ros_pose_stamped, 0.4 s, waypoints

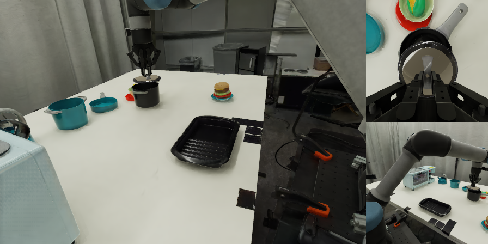R 778 -69 149, -1 0 -100, -53 -85 0, 12. Camera 182 490 336, 54 -71 -46, -81 -59 -4
pose: {position: {x: 0.7776, y: -0.0693, z: 0.1487}, orientation: {x: 0.961, y: -0.275, z: -0.003, w: 0.000}}
gripper: {position: 0.0121}

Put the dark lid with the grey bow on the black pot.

pose: {position: {x: 0.8031, y: -0.0790, z: 0.1207}, orientation: {x: 0.961, y: -0.276, z: -0.004, w: 0.000}}
gripper: {position: 0.0000}
